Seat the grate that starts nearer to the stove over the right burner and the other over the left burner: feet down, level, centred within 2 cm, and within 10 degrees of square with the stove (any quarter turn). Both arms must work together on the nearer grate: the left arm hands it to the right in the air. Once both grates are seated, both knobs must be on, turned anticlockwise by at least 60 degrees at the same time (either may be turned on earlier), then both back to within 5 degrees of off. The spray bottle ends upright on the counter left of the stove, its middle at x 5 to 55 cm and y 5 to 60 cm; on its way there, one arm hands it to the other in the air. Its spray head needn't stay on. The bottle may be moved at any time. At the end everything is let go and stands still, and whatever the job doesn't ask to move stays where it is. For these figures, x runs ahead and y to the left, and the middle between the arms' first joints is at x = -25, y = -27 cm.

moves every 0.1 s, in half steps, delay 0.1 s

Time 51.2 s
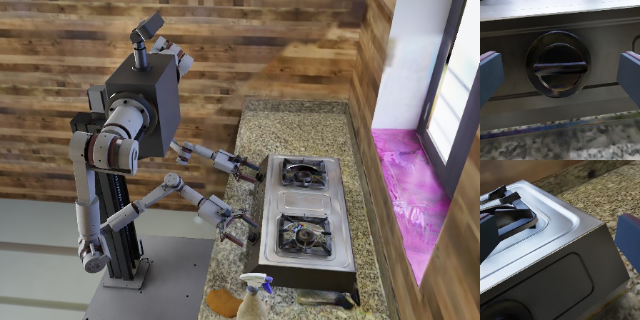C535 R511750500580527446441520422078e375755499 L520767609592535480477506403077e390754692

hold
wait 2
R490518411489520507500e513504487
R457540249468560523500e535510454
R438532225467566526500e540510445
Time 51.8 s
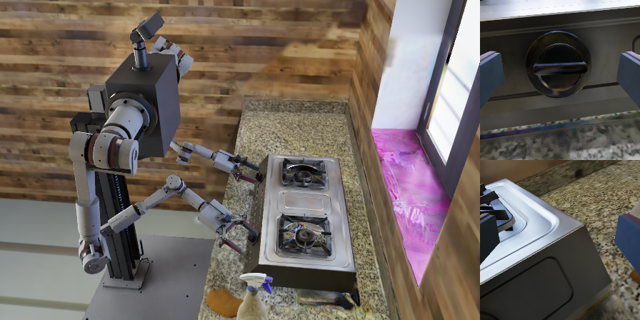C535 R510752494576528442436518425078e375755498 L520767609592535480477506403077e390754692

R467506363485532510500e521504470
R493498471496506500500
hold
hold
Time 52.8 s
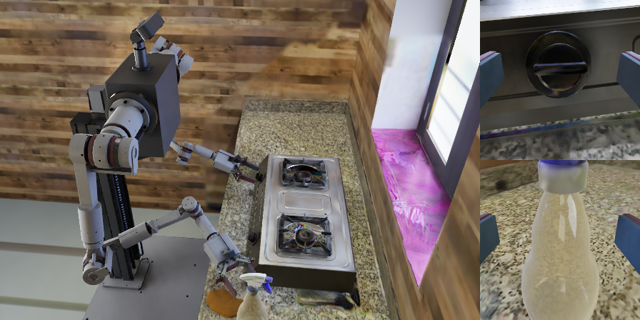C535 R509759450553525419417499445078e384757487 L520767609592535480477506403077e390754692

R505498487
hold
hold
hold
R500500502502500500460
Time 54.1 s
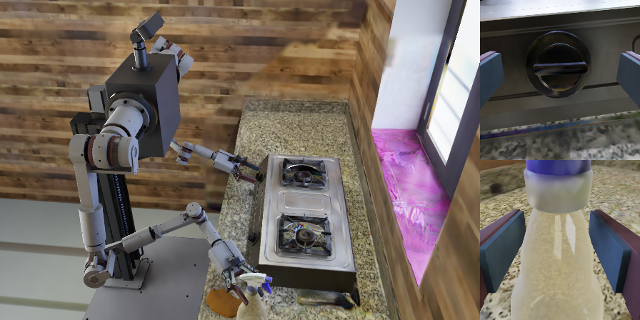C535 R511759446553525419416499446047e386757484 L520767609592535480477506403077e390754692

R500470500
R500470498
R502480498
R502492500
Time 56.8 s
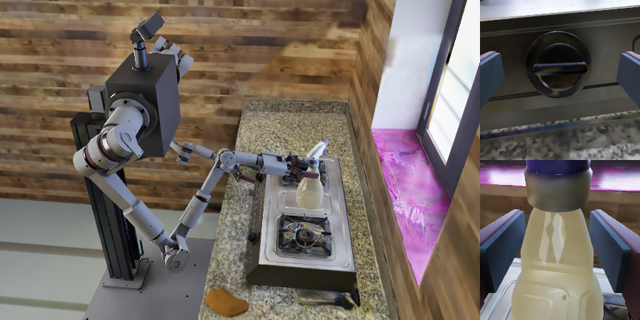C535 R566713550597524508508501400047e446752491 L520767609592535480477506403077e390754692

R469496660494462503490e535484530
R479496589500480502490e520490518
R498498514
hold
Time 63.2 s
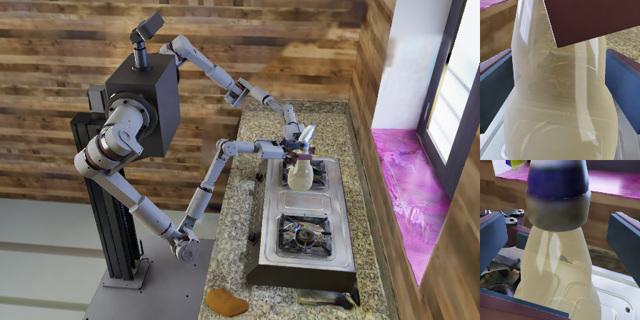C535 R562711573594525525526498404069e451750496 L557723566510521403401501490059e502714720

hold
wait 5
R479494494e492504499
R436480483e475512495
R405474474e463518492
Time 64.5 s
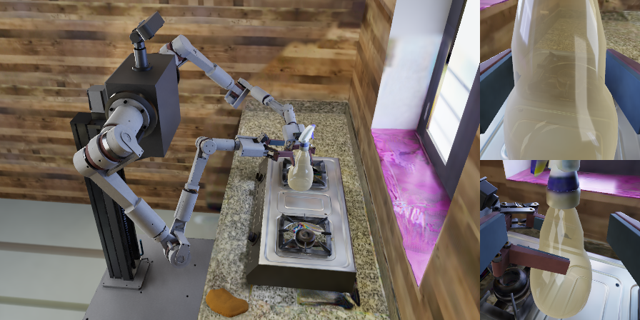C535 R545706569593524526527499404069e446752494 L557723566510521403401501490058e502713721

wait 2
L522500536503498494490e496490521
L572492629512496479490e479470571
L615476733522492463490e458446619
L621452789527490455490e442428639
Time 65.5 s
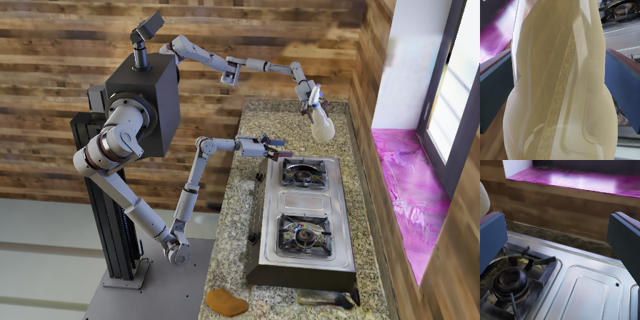C535 R545706569593525526527499404069e446752494 L582711630526535410409539489058e489697750

hold
hold
hold
L500526516498500504490e492510501
L498588557494498519490e472538503
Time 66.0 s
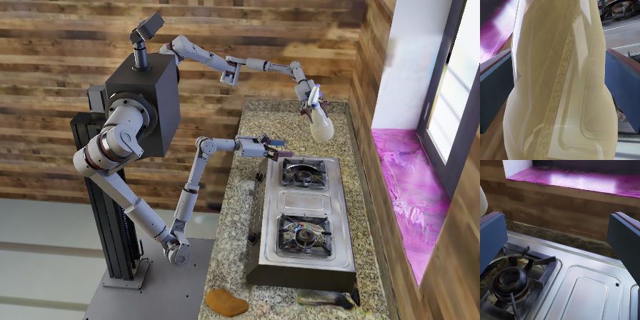C535 R545706569593525526527499404069e446752494 L582712632525535410408538490058e487698751

L489654606486496534490e448570502
L471690640474492541490e426586502
L452688656470486537490e416584503
L445656643475484529490e420566505
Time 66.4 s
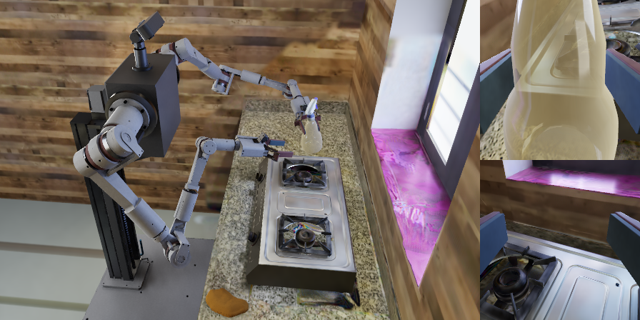C535 R545706569593525526527499404069e446752494 L579738651520529407403519485058e479709751

L458598597484486518490e444540502
L482538538493492507490e474516501
L497506506
hold
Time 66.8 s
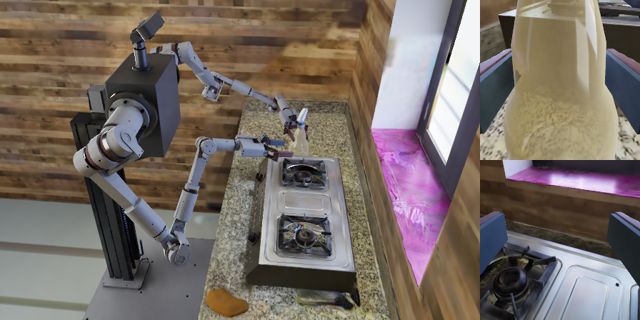C535 R545706569593525526527499404070e446752494 L571761671526521406403503474058e467718752

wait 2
L500516500e505506491
L500544500e512516479
L500550500e514518476
L500526498e508510485
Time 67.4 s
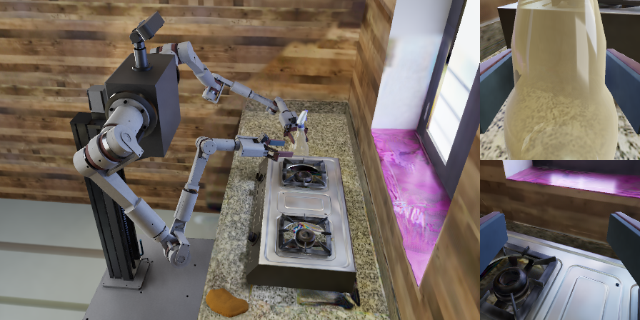C535 R545706569593525526527499404070e446752494 L571766672526520406403503474058e468720750

L500506500
hold
hold
hold
L500500500500500500521
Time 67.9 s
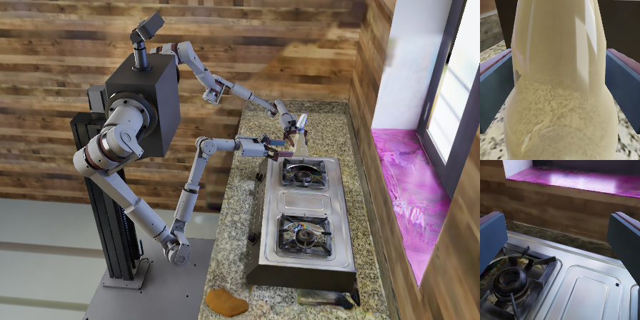C535 R545706569593525526527499404070e446752494 L571768672526520406403503474058e469721748

L500500500500502500521
L500500500500500500519
L502500500500500500505
hold
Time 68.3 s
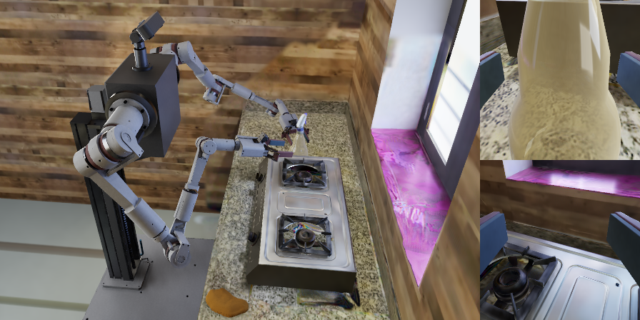C535 R545706569593525526527499404070e446752494 L571767671525520405403503475077e469721748

hold
hold
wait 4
L491494533e491492513
L478482591e481474532
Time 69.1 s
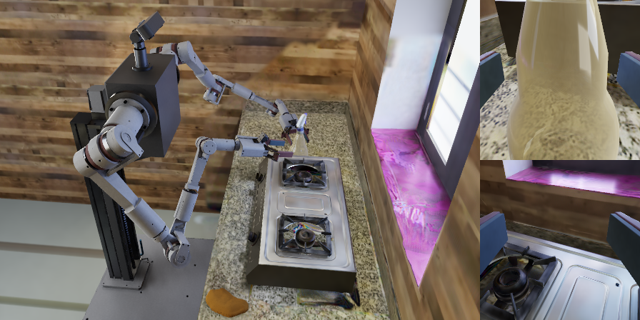C535 R545706569593525526527499404070e446752494 L571767672525519405403503475077e469720749

L477478603e482470536
L490490555e488484519
L498500514
hold
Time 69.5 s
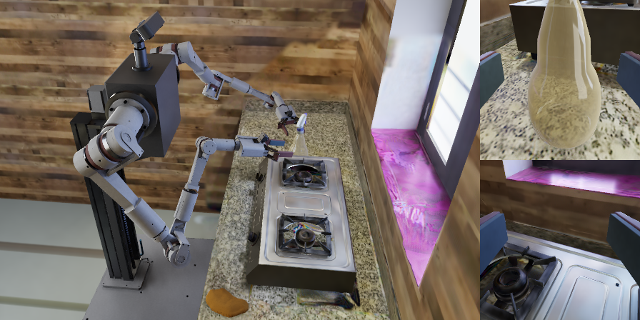C535 R545706569593525526527499404070e446752494 L568763687525519405403503475077e467717753

hold
hold
hold
hold
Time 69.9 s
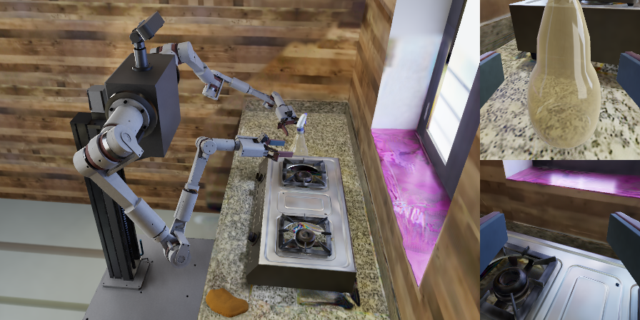C535 R545706569593525526527499404070e446752494 L568763687525519405403503475077e467717753

hold
hold
hold
hold
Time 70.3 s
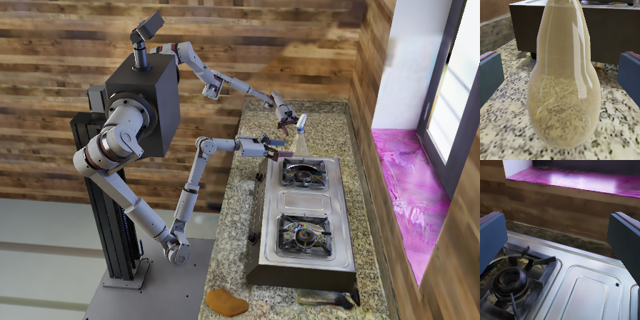C535 R545706569593525526527499404070e446752494 L568763687525519405403503475077e467717753

hold
hold
hold
hold
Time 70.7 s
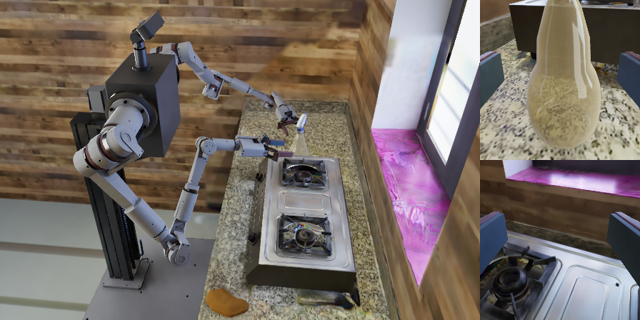C535 R545706569593525526527499404070e446752494 L568763687525519405403503475077e467717753

done
